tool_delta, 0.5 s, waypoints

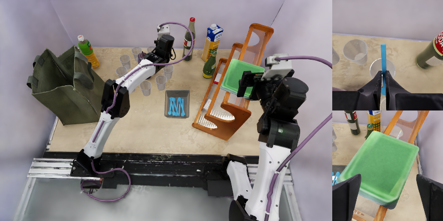R 311 522 391, 5 24 97, 100 -9 -3, 90. L -10 728 760, 0 34 94, 100 -7 3, 5. Camera 890, 0 89 46, 100 0 0

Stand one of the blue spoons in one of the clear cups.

R500500500500500500500 L494503540502521502495
